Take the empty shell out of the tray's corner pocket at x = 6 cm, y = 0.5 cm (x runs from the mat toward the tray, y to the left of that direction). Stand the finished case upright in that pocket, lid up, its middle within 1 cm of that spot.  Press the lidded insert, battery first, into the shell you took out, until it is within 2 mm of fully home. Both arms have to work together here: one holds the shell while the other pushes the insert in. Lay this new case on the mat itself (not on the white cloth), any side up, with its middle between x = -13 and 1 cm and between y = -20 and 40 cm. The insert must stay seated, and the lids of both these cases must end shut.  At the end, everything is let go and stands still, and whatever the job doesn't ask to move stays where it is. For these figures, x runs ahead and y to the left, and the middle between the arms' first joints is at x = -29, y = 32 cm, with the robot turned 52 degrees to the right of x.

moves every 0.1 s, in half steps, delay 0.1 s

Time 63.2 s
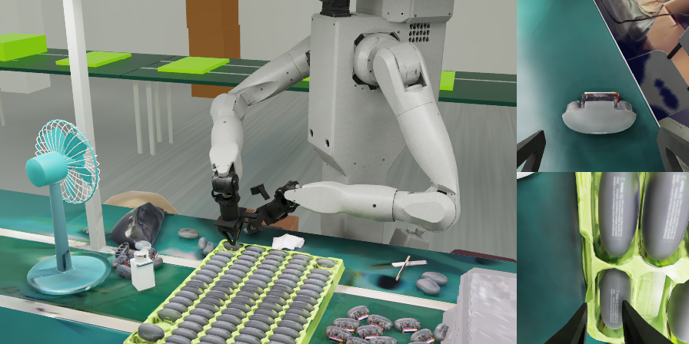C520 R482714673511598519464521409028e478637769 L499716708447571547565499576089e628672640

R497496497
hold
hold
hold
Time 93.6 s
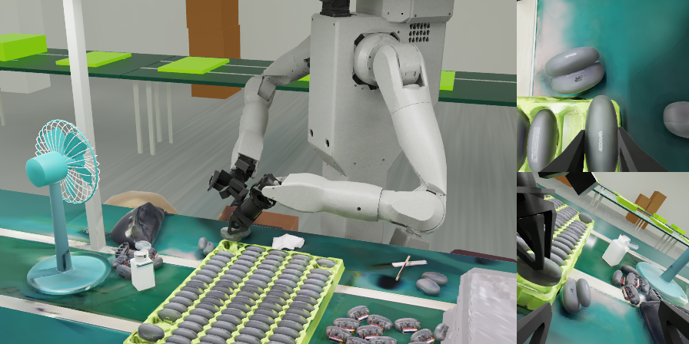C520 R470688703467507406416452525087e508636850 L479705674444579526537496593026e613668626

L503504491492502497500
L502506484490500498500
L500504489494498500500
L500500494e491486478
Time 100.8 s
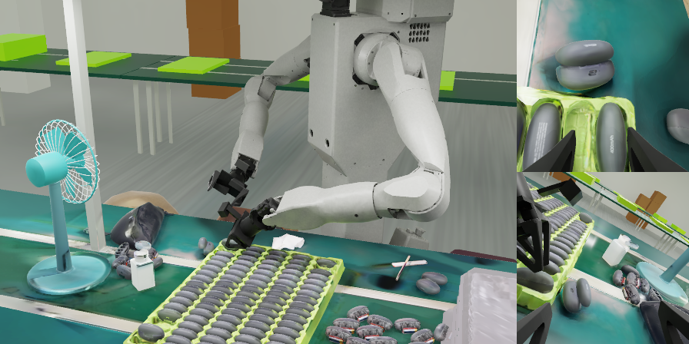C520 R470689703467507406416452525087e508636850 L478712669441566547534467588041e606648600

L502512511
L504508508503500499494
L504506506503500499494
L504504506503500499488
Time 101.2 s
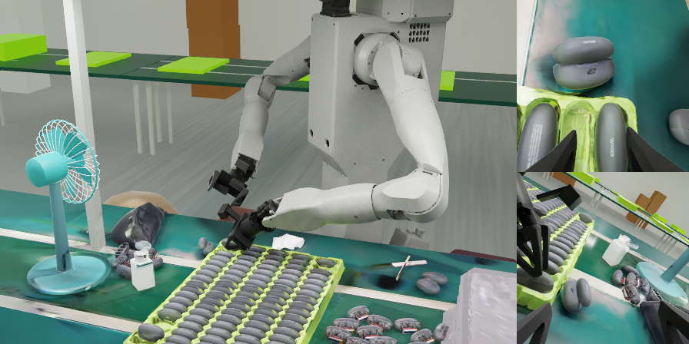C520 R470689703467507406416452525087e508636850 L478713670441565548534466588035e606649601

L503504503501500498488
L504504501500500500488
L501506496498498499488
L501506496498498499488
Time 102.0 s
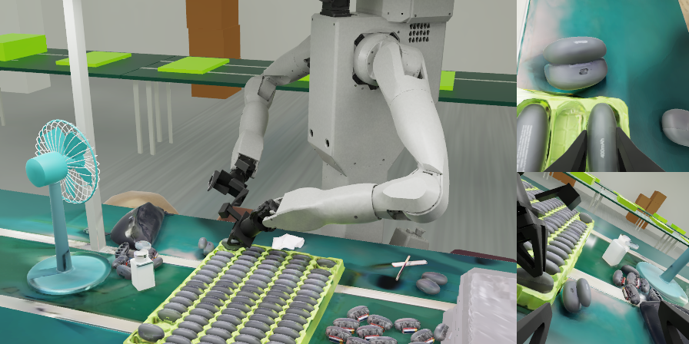C520 R470689703467507406416452525087e508636850 L478712671441565549534465587023e606649601

L499504497
L499504497
L499504496
L499504497
L499504497
L499504496
L499504496
L499504497
L499504497
L499504496
L499504496
L501504498
L499504497
L499504497494500500500
L501504498490500498500
L500502500481502500500
L501502503475504498500
L502502505473504499500
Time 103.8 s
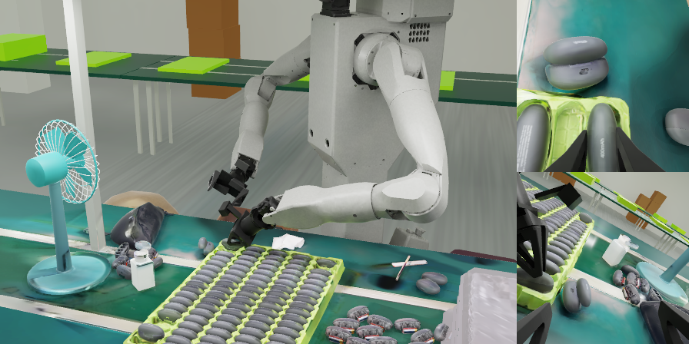C520 R470689703467507406416452525087e508636850 L478712672442569542535474590023e605649602

L501500504475502499500
L501500504477502500500
L501500504475504498500
L502502505478504496500
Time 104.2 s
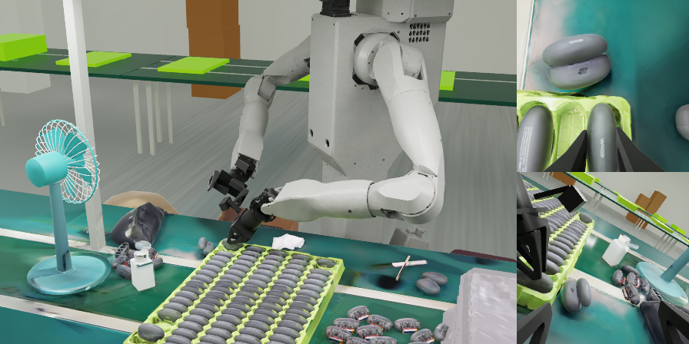C520 R470689703467507406416452525087e508636850 L478712673443576529535491593023e602651603

L502504505482504498500
L501504504483502500500
L501506504484502498500
L501508503486502497500e477492492
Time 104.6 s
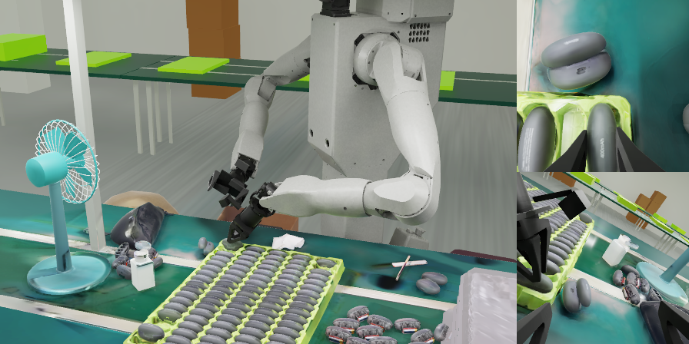C520 R470689703467507406416452525087e508636850 L478712673443579521536501593023e600651603

L501508503490504498500e475486487
L504508501
L503508499
L503508499
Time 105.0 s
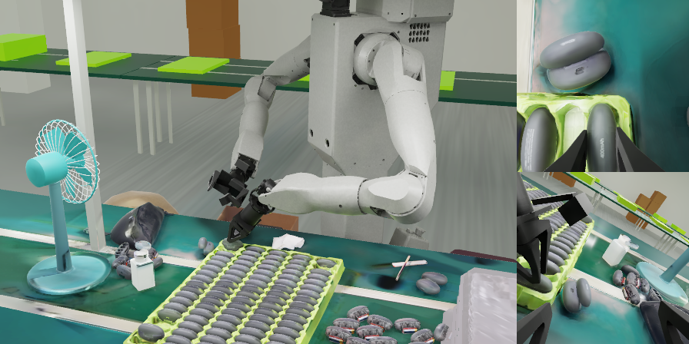C520 R470689703467507406416452525087e508636850 L478712674443580518537505593022e597650602

L503508499
L503508499
L503508499
L503508499
L503508499
L503508499
L503508499
L503508499
L503508499
L503508499
L503506499
L500504500
L500502500501500498514
hold
L500502500501500498510e485486488
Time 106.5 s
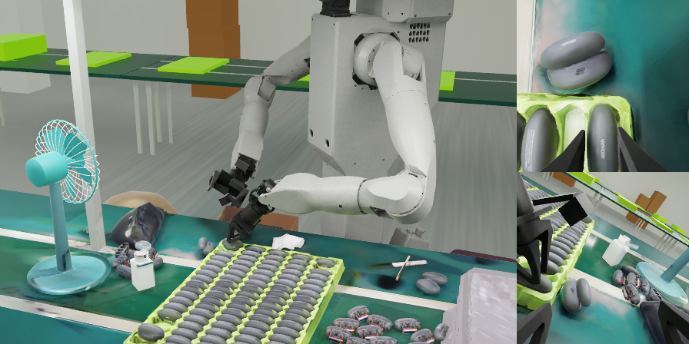C520 R470689703467507406416452525087e508636850 L477713673443580517536506593034e597650602

L502496507e488486487
L499492508
L496490505
L504498508
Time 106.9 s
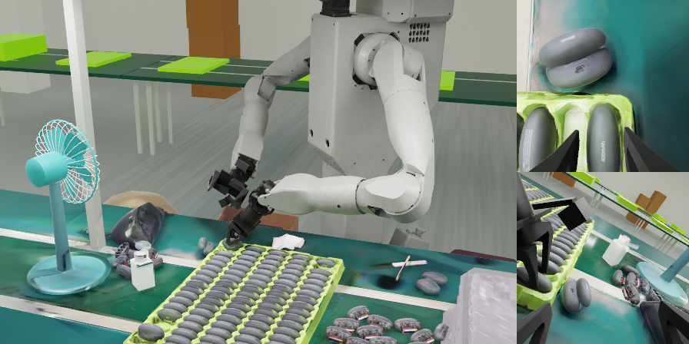C520 R470689703467507406416452525087e508636850 L477713673443580517536506593035e596649602

L504486506
L507476505
L514448497
L520428490e508460465
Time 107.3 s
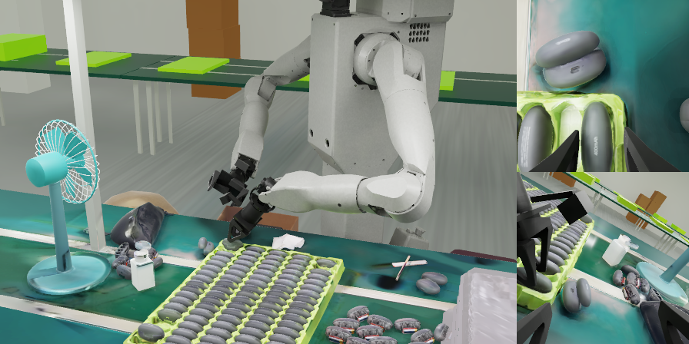C520 R470689703467507406416452525087e508636850 L480710675445581519538504593035e597647600

L526420486e511450457
L523424478
L516458485
L511490498
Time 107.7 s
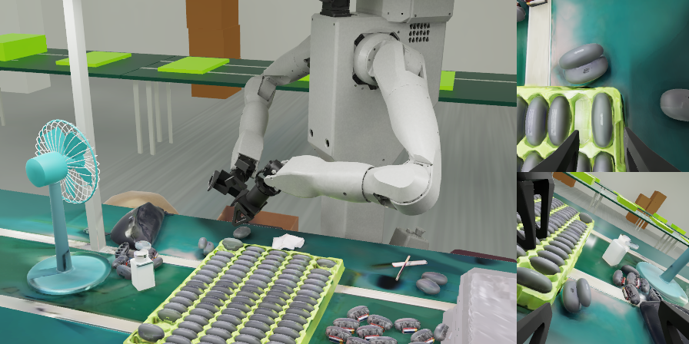C520 R470689703467507406416452525087e508636850 L484695672444580518537505593035e598641595

hold
hold
hold
hold
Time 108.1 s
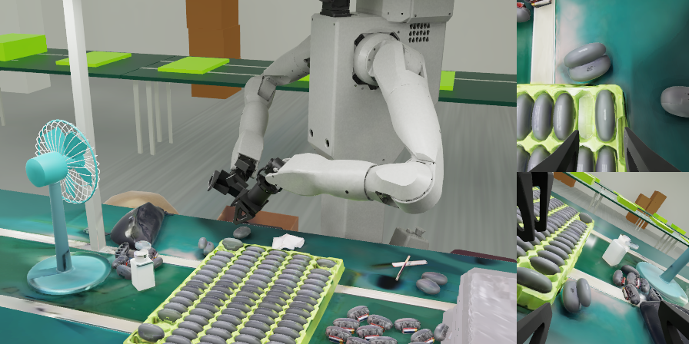C520 R470689703467507406416452525087e508636850 L484695671443581518537505593035e599640594

hold
hold
hold
hold
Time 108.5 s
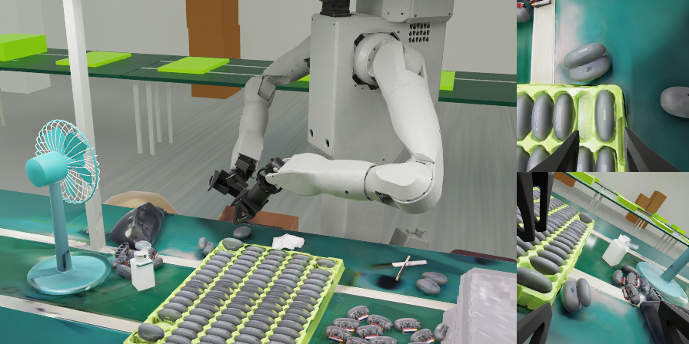C520 R470689703467507406416452525087e508636850 L484695671444581518537505593035e599640594

hold
hold
hold
hold
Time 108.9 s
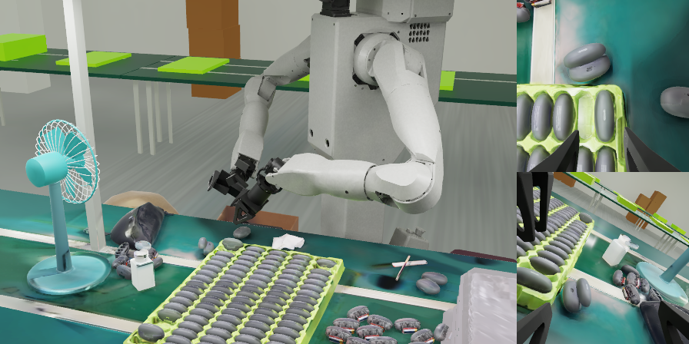C520 R470689703467507406416452525087e508636850 L484695671444581518537505593035e599640594

hold
hold
hold
hold
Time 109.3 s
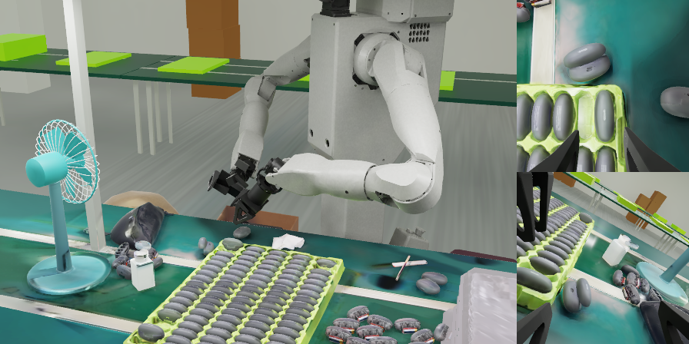C520 R470689703467507406416452525087e508636850 L484695671444581518537505593035e599640594

done
